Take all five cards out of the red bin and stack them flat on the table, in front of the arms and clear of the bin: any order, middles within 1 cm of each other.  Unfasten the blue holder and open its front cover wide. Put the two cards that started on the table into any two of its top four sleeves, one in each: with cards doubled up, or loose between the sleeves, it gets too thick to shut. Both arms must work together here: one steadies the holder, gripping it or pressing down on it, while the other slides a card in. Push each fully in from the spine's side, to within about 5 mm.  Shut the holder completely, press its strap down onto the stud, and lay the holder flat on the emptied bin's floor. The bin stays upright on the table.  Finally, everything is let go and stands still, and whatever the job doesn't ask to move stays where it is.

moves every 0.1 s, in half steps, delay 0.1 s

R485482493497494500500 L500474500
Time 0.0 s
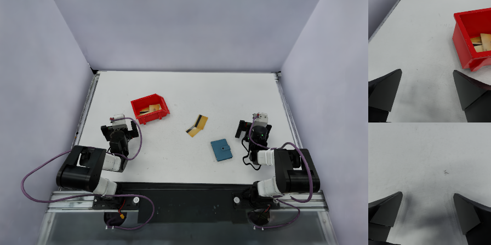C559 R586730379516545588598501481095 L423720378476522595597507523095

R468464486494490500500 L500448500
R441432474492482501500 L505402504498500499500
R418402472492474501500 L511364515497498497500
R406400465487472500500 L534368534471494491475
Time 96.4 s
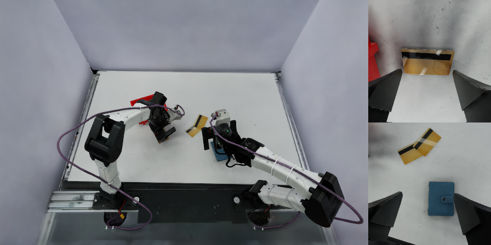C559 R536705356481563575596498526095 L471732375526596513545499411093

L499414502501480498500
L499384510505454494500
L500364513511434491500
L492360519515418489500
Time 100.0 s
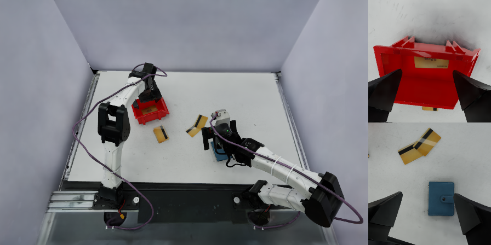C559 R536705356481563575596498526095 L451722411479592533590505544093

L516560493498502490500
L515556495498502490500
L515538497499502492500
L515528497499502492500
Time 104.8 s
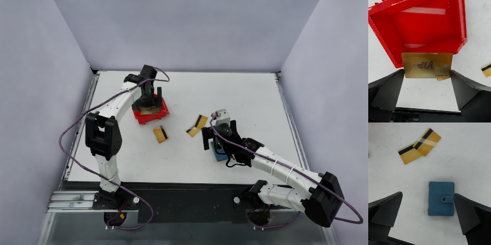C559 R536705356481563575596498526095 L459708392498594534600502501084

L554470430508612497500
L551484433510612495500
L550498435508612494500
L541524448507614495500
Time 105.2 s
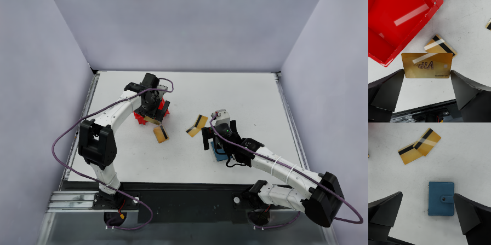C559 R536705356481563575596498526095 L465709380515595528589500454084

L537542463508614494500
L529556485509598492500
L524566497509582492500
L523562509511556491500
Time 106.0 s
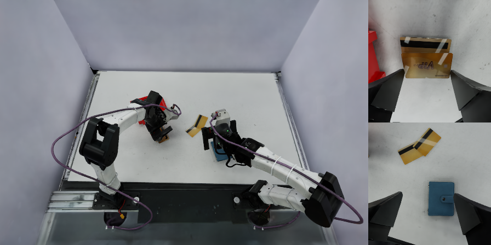C559 R536705356481563575596498526095 L468729373528595512545498411084

L518502513506510492500
L516498509504508493500
L515496505502508494500
L512496502501508496500
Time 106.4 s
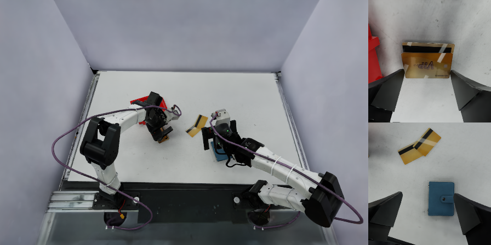C559 R536705356481563575596498526095 L469731374530594514544500410084

L511498499501508496500
L510498501501508496500
L507498501
L506498500
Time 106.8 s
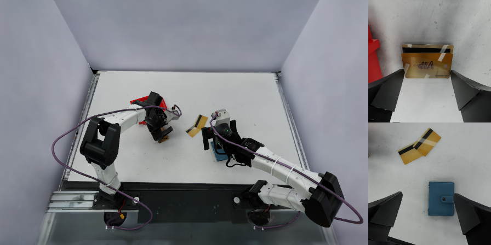C559 R536705356481563575596498526095 L470730374532594514541500409084

hold
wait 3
R510510495488502495500 L502504501
R520522488477502493500 L502508501
R537540479458502488500 L503512503
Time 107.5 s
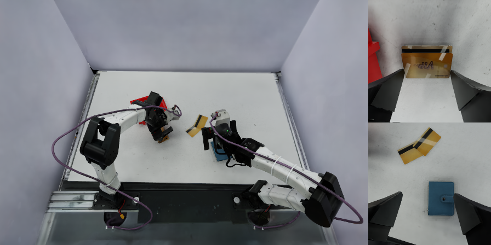C559 R537706355481564574596498526095 L471730374533593514540499408084

R549554471442502488500 L502516501
R551568462434500485500 L501514498
R547580454426498485500 L500510497
R535580453434494485500 L498506496
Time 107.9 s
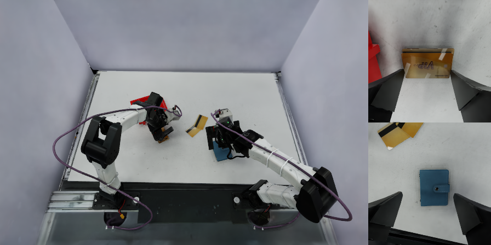C559 R544714354489581557597498522095 L471732375533593514540500408084

R524572460442492490500 L498504496
R513554469464492496500 L498504496499498502514
R504536480479494500500 L498502496499498502510
R500518487490494502500 L498500499499498502509
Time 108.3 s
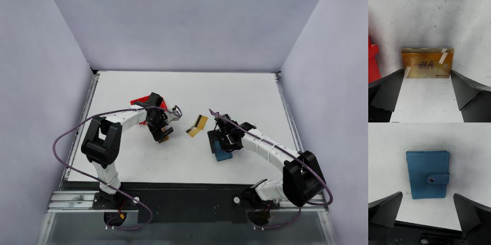C559 R548725349494594535597498523095 L471732375533593514540500408089

R501514490493496502500 L498502499
R503514490494496500500 L498476499
R505514488493498499500 L498450499
R505514488493498499500 L506432502501498498500
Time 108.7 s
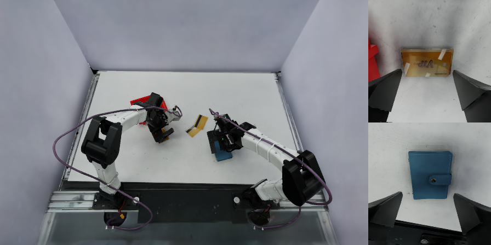C559 R548725349492594534597499524095 L471732374533594513540499408094

R505514488493498499500 L517412511504498495500
R506512490494498498500 L521410518506498492500
R505510491 L521414515508498491500
R503504497 L513432509506498492500
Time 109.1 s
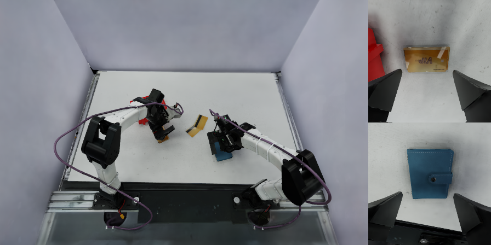C559 R548726348492594532597499525095 L473726375533594512539498408094

L509448502505498494500
L509454502505498494500
L509456505505498494500
L509456508505496494500
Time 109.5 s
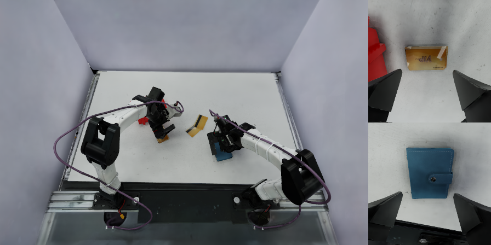C559 R548727348492595531597499526095 L473724375533594512539498408094

L508456509506496492500
L508460509508498494500
L506472505507498495500
L502488501
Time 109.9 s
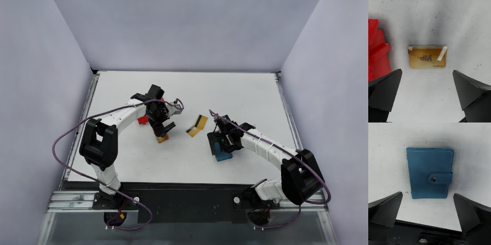C559 R548727348492595531597499526095 L474720376535593515540499408094

hold
L500508500
L500508500
L500508500
L500506500
L499508502
L499506502
L499506502
L499506502
L500506500
L499506502
L499506502
L499504502
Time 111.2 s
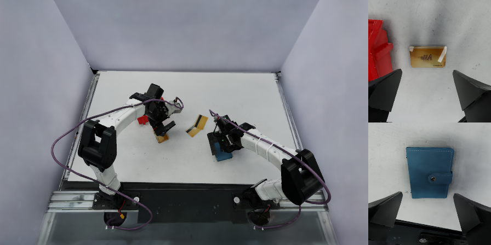C559 R548727348493595531597499526095 L474718376535592516541500409094

hold
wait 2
R503508503
R506516502
R506526502
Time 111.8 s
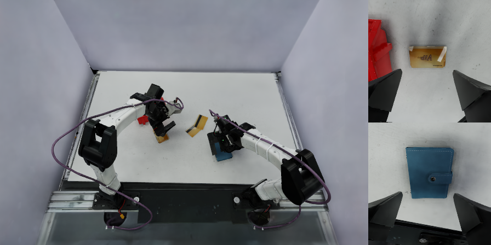C559 R549727348493595531597499525095 L474719376535592515541499409094

R503534503
R500536503
R496534505
R495522506
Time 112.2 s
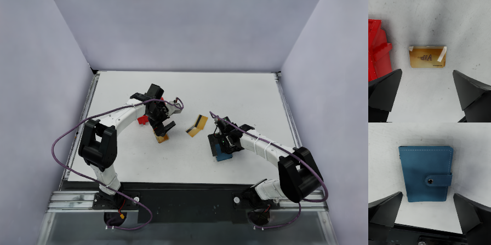C559 R550731347494595530597498525095 L474719376535592515541499409094

R495514506
R494506508505498504478
R496506505503498503478
R497506503502498501485
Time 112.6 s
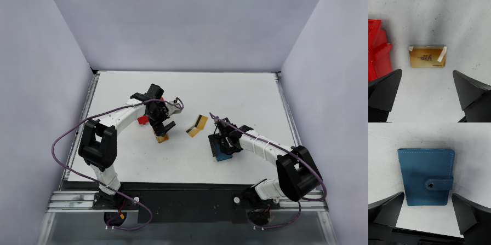C559 R549733348493595531597499525084 L474719376535592515541499409094

R499506502502498501494
R499506502502498501494
R499506502502498501494
R499486502502498501504
R499466502
R499448502
R497428503
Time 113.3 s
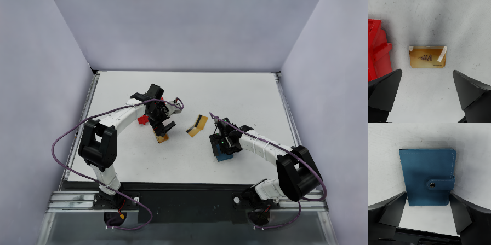C559 R550732347494595529597498525079 L474719376535592515541499409094

R483424530505478504500
R471430549506458505500
R470480545505442504500
R473534529500436503500
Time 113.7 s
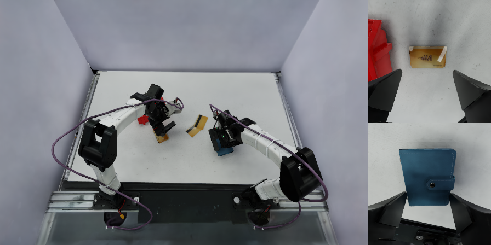C559 R548722352491595531594499533079 L474719376535592515541500409094

R482560509499448502500 L511480491502500494466
R485560505502464504500 L521460481506498487466
R485540508505478507500 L551452452511496475475
R483524514508488506500 L582446423516492463500
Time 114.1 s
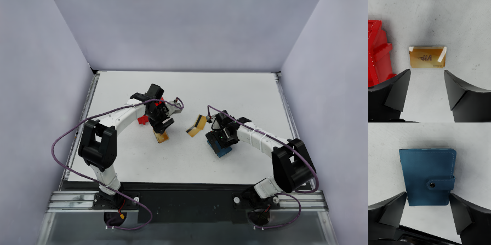C559 R547730353487596525585498552079 L475717376536592517541500409061

R484518515506492508500 L602460395518492457500
R487520510505494507500 L612476393516490453500
R489518507505496507500 L614488403517486452500
R490514505503496505500 L611494413517482452500
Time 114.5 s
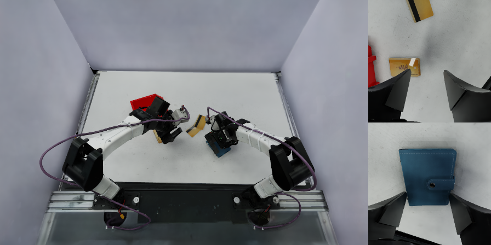C559 R547733354485595526584498554079 L489711359552582524540502408060

R489512504503496505516 L615498430520478452500
R489512504503496505516 L619496446523474451500
R489512504503496505513 L626508484524472450500
R490508502502496504500 L629518512526472448500
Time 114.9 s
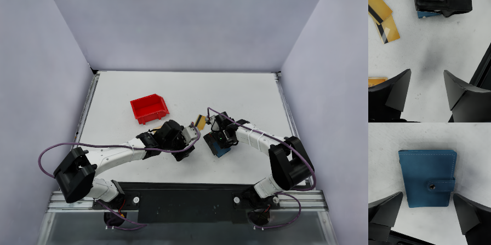C559 R546733354484595526584499555094 L507714343566569530541501409060

R493470499 L616528546525472453500
R496432499 L596532560524474457500
R499430504496528499460 L573514559521478460500
R500432516494558498460 L558496552521482463500
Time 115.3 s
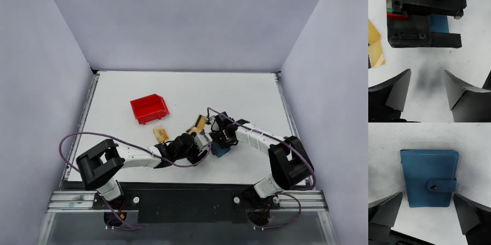C559 R546732354484595525583499555089 L524722346573555541547502412060

R505452515488586495460 L535484535516486472500
R513472509480602493480 L517480523511490478500
R518484507474610494485 L507482511507492485500
R520486504474614494495 L500488506503492490500
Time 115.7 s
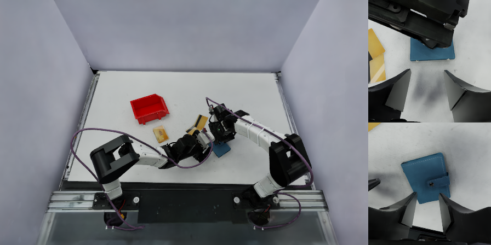C559 R544726358492597525597502525039 L530722351577544547551502414060

R522480505477616496500 L496498505502492494500
R522478505479616497500 L493502502501494496500
R520478504479616500500 L492506501
R519478503479616503500 L493508499
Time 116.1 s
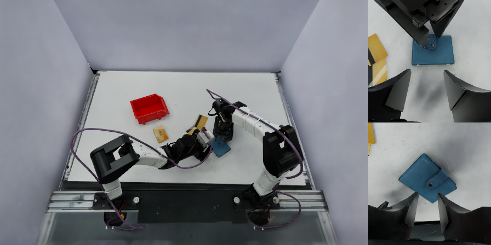C559 R546725361502599515597502474037 L530721351577540549553502415060

R517480499480606504500 L497504500
R513480498482598506500
R505482494485568505500
R502484494490544502500 L498504499
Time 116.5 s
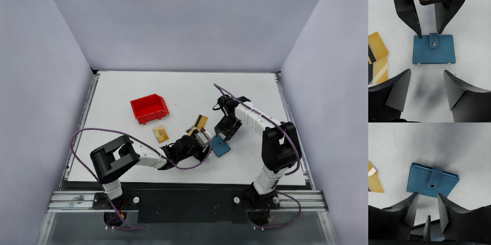C559 R548724363504600506574501433037 L530721352577539550554502416060

R501486493492524501500 L498504499
R501486493494514498500 L498504499
R502486494494510498500 L498504499
R504486493496508499500 L498504499
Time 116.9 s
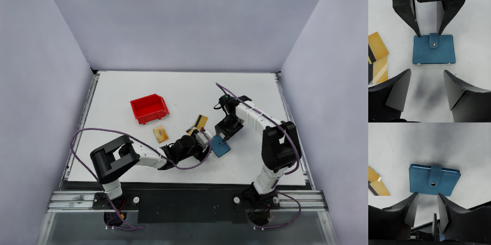C559 R548724363503600504566501425037 L530721352577539550554501416060

R504488495497506497500
R504494493
R504494495
R503496500
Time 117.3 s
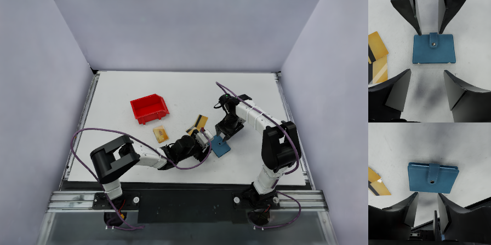C559 R548722362504600501563499423037 L530721352577540550554502416060

hold
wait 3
R502498504502510501500
R502498504499520504500
R502498504500518503500
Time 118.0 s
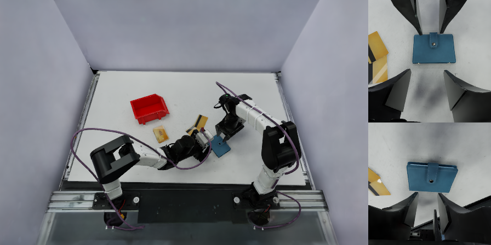C559 R549722362504600501562498421037 L530721352577540550554502416060

R500498503500514503500
R497498500500506503500
R497498497
R497498497
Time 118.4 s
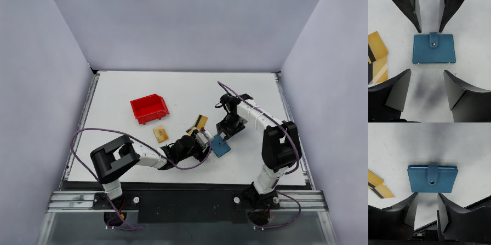C559 R549722363504600501557498418037 L530721352577540550554502416060

R497498497
R497498497
R497498497
R497498497
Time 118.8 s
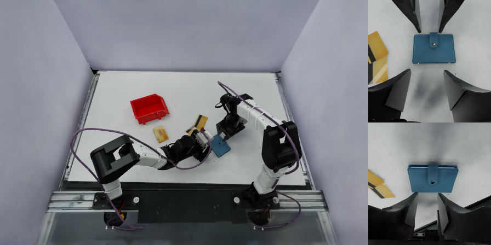C559 R549722363504600501556498417037 L530721352577540550554502416060

hold
hold
hold
hold
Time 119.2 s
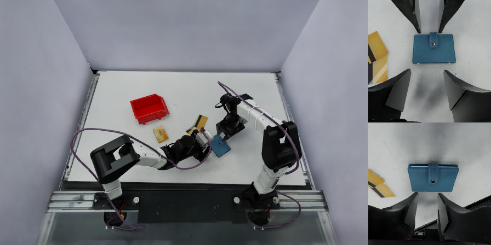C559 R549722363503600500556499417037 L530721352577540550554502416060

R501510496499500502495 L519506506
R502522491497500503495 L538510511
R502538486 L558510518
R502548486496500505500 L577492524504498495500
R499542492 L576480525505498491500
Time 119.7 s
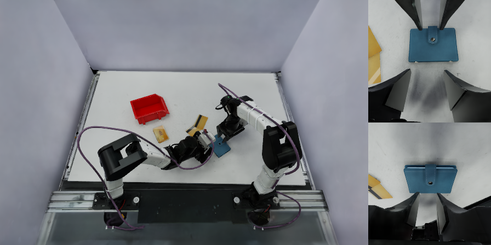C559 R549725361502600498556498417032 L532728352575544549553502415060

R497534497 L564482523505496491500
R497522503 L543492518504494493500
R497514503 L531494516504494493500
R497508503 L524496512504494493500
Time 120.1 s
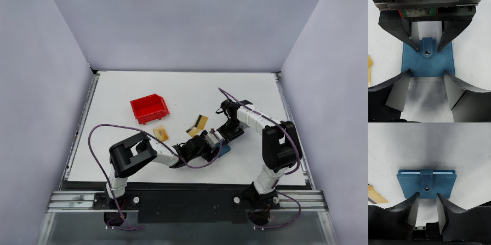C559 R549729359501600498556498417032 L539729354576543549553502415060

R499508502 L519502511502496494500
R500508500 L516510509
R501508498 L513518509
R500508497 L510526506
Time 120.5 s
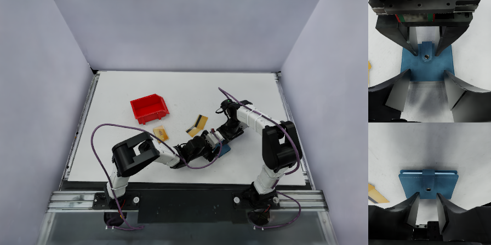C559 R549729360500600499556499417032 L541729355577539550553501416060

R501508496 L507532504
R501506498 L503532503498496506500
L500532500496498507500
L497532500497498510500
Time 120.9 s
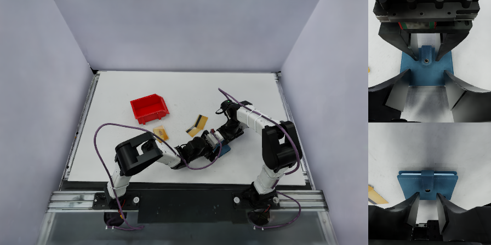C559 R549730360500600499556499417032 L543729355579535551554501416060

L496532499495498512500
L496532499495498512500
L496532499495498512500
L496532499495498512500
L496532499495498512500
R500508500 L496532499495498512500
R500514500 L496532499495498512500
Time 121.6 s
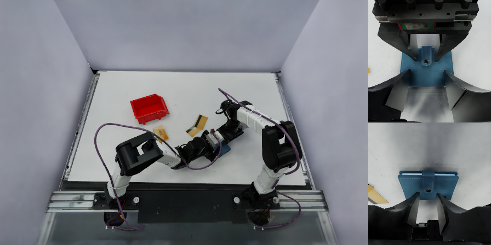C559 R549730360500600499556499417032 L543729356579535551554501416060

R501520498 L496532499495498512500
R500526497 L494532498495498512500
R500526497 L494532498495498512500
R500526500 L494532498495498512500
R499518502 L494532498495498512500
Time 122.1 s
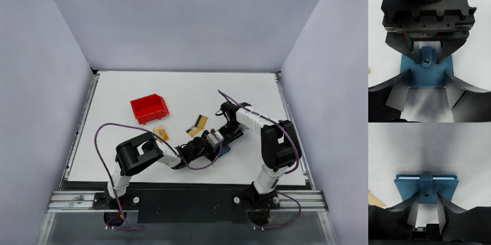C559 R549733359500600498556499417032 L543729356579535551554501416060

R499512502 L494532498495498512500
R500512500 L494532498495498512500
R500514500 L494532498495498512500
R500514500497500500494 L494532498495498512500
R500512500497500500494 L494532498495498512500
R500512500498500499490 L494532498495498512500
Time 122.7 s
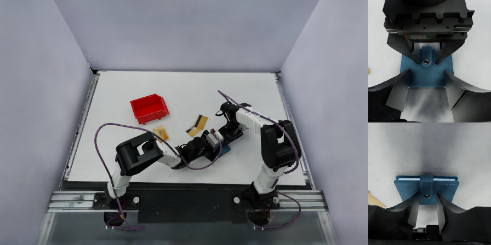C559 R549733359500600498556499417029 L543729356579535551554501416060

R500512500498500499493 L494532498495498512500
R500512500498500499490 L494532498495498512500
R503512500498500499491 L494532498495498512500
R501512498497500497488 L494532498495498512500
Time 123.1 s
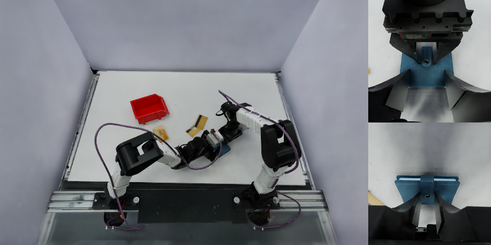C559 R549733360499600499556500417022 L543729356579535551554501416060

R504514495497500497491 L494532498494498510500
R504514495498500496492 L494532498494498510500
R504512495498500496493 L494532498495498512500
R504512495 L494532498495498512500
R504514495 L494532498494498510500
R504514495 L494532498494498510500
R504514495 L494532498495498512500
R505514497 L494532498495498512500
R505512497 L494532498494498510500
R505504497 L494532498494498510500
R505496497 L494532498495498512500
R507488498 L494532498495498512500
R507480498 L494532498494498510500
R506480500 L494532498494498510500
R504480501 L494532498495498512500
R504480501 L494532498495498512500
R504480501 L494532498494498510500
R504480501 L494532498494498510500
R504480501 L494532498495498512500
R503482500 L494532498495498512500
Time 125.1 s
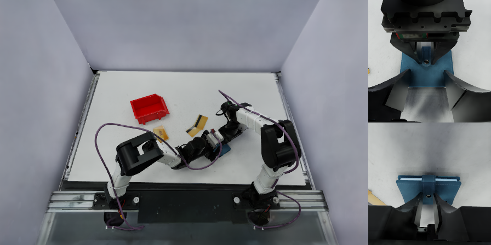C559 R549733360499600499556500417020 L543729356579534551554501416060

R503484500 L493532496494498513500
R501488498 L490534497494498513500
R498492499 L488534495494498513500
R497494497 L488536495494498513500
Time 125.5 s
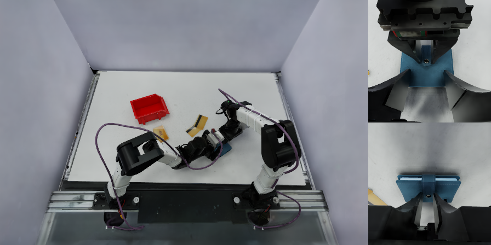C559 R550731360501600499556499417020 L544729356579534551554501416060

R497494497 L488536495494498513500
R498494499499502502508 L488536495494498513500
R498494499 L488536495494498513500
R504490501 L488536495494498513500
R509486505 L488536495494498513500
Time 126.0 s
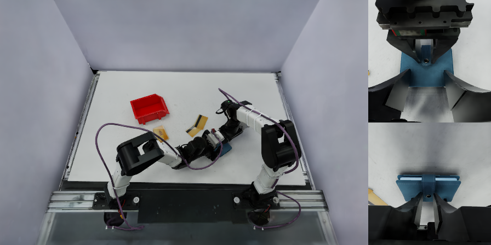C559 R550731360501600498556498417020 L544728356579534551554501416060

R515484510 L487536497494498513500
R520482514 L485538495493498515500
R524484518 L485538495493498515500
R526486522 L484538494493498515500
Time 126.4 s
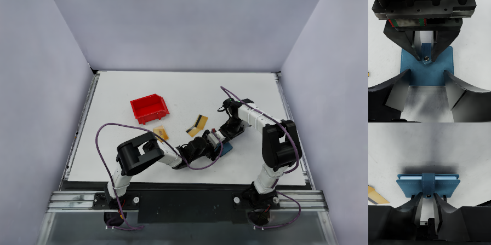C559 R551728360499600496555497417020 L544728356579533551554501416060

R530490526505496497500 L483538496493498515500
R533494529505496497500 L483538496493498515500
R535502530507496495500 L484534494494498513500
R533508529507496495500 L484532494495498512500
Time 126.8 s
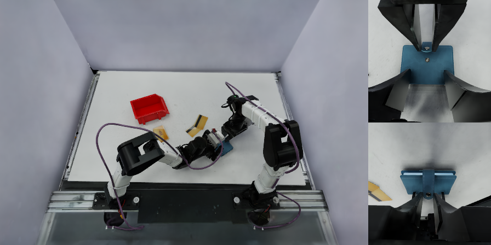C559 R554725362498600496555498416020 L545729356579534551554501416060

R535514530507496495500 L484530494495498512500
R538516532505496494500 L484530494495500512500
R540520534505498494500 L484530494495500512500
R540524534504496493500 L485528495494500510500
